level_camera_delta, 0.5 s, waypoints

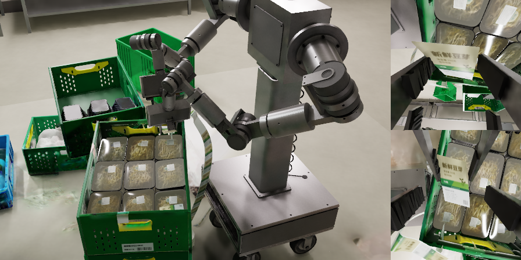R -122 960 1515, 11 92 -37, -96 1 -27, 77. L -112 1007 1476, -7 91 42, -96 5 -27, 53. Camera 1905, 0 56 83, 100 0 0

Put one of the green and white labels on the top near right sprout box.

R505551487495500500493 L500500500500500500494
